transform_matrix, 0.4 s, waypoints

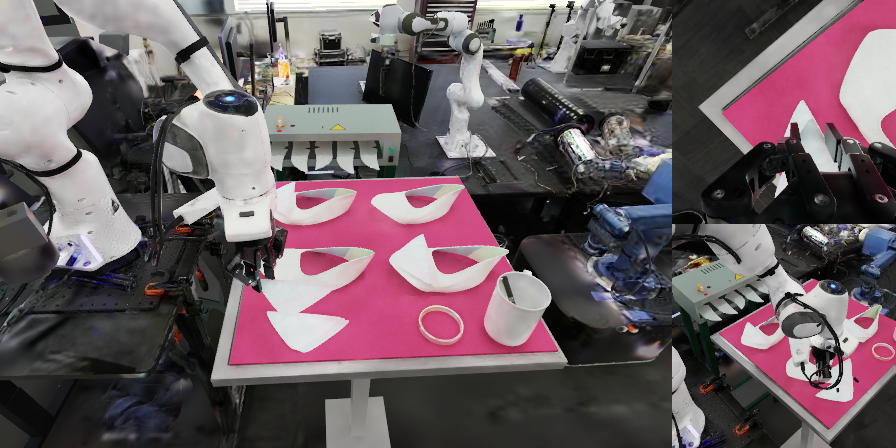R 407 -201 113, -1 0 -100, 61 80 0, 31. Camera 531 -680 632, 2 78 -63, 100 -4 0
matrix: -0.796 0.605 -0.006 0.407 0.605 0.796 0.002 -0.201 0.006 -0.002 -1.000 0.113; gripper: 0.031

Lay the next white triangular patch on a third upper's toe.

matrix: -0.515 0.857 -0.003 0.501 0.857 0.515 -0.004 -0.081 -0.002 -0.004 -1.000 0.113; gripper: 0.000
